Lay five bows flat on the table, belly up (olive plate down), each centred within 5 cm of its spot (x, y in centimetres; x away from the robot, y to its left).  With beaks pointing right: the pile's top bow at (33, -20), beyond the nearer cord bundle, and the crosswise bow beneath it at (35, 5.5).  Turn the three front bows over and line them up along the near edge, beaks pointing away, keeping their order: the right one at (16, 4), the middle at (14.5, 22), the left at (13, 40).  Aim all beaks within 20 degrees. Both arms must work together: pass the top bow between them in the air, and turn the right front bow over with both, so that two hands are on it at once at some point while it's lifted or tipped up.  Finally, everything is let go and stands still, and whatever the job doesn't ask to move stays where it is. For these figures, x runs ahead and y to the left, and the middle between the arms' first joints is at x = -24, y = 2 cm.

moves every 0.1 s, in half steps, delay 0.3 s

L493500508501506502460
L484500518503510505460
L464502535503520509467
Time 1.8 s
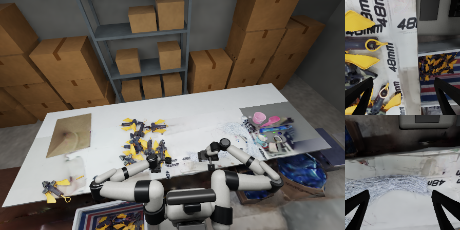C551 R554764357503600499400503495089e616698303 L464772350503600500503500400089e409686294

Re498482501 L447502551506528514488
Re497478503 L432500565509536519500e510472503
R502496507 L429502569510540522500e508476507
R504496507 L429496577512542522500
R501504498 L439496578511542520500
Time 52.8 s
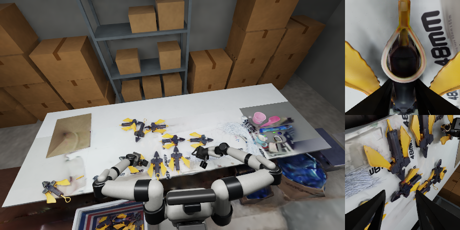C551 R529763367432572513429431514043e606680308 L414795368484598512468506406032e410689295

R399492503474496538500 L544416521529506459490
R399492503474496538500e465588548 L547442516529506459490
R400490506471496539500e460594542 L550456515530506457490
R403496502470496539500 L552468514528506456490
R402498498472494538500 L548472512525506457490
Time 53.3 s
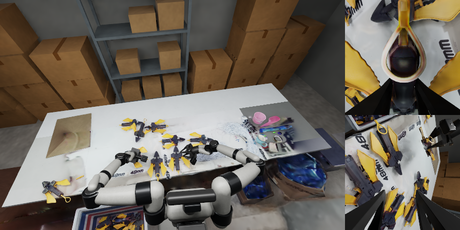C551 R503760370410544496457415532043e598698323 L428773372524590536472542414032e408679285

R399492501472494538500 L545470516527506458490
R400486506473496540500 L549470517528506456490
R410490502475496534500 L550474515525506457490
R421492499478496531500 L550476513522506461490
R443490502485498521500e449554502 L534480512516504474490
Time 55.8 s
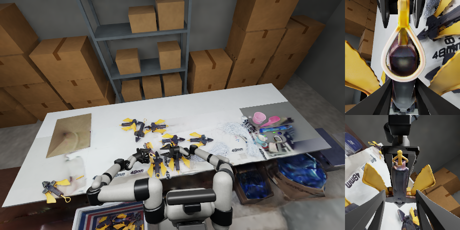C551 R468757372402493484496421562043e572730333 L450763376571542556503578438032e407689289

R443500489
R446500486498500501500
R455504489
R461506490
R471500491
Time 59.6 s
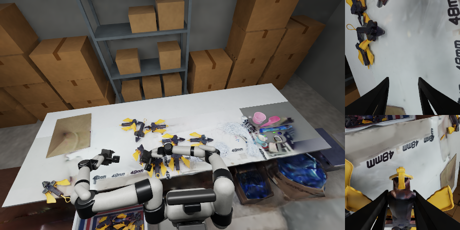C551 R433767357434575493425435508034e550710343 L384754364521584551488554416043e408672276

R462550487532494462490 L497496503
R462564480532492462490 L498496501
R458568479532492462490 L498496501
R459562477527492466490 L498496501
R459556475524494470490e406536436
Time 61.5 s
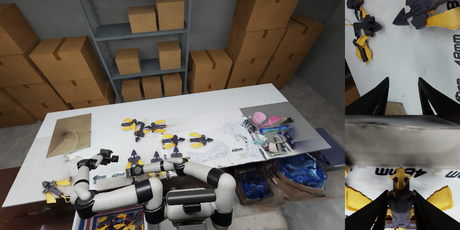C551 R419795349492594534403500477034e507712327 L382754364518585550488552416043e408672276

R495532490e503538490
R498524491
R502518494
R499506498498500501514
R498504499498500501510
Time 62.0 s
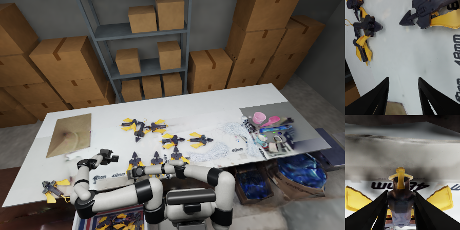C551 R419804347491595530403498477034e507718325 L382754364518585550488552416043e408672276

R499502498498500501508
hold
hold
hold
hold
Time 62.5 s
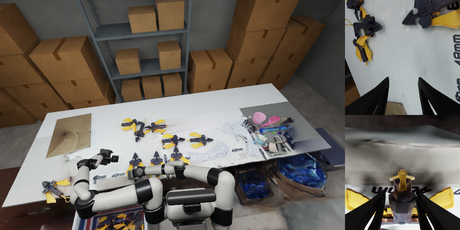C551 R419804347491595530403498477043e507719325 L382754364518585550488552416043e408672276

hold
R499492498
R499484496
R503466497e524512518
R509452498e531514522
R518444497
R527442493
R545436497
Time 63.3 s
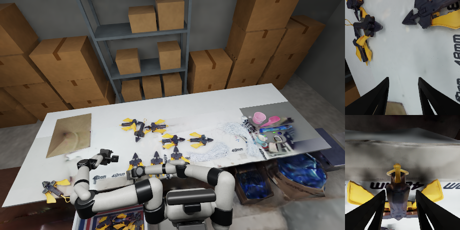C551 R418798345489595528403495477043e510720327 L382754364518585550488552416043e408672276

R564438494
R581450495
R586456499502502494500
R566472501
R545482503e532464518
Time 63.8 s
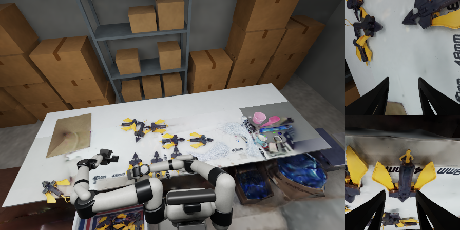C551 R428780341488595529403495475043e523718335 L382754364518585550488552416043e408672276

R524494503e513468512
R510498503
R502504499
R502504499
hold
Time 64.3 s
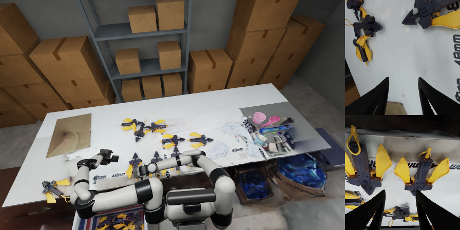C551 R437775341490595530403497476043e532713340 L382754364518585550488552416043e408672276

hold
hold
hold
hold
hold
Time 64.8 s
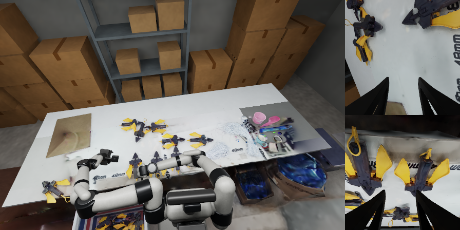C551 R437775341490595530403497476043e532713340 L382754364518585550488552416043e408672276

hold
hold
hold
hold
hold
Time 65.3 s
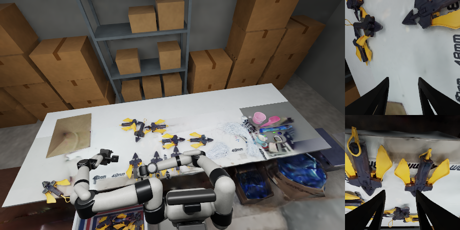C551 R437775341490595530403497476043e532713340 L382754364518585550488552416043e408672276

hold
hold
hold
hold
hold
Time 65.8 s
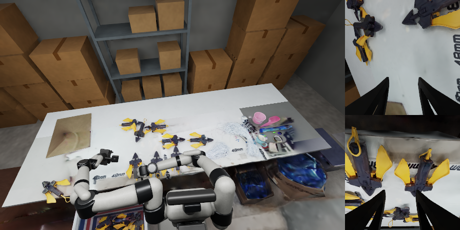C551 R437775341490595530403497476043e532713340 L382754364518585550488552416043e408672276

done
